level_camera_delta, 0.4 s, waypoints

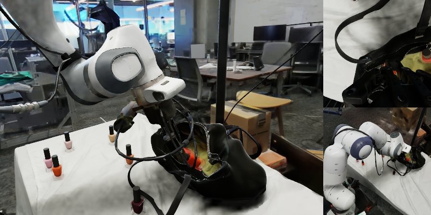R 40 304 527, 38 93 -3, 2 2 100, 17. Camera 421, -1 31 95, 100 4 0

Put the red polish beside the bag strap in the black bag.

R532520512502498496483
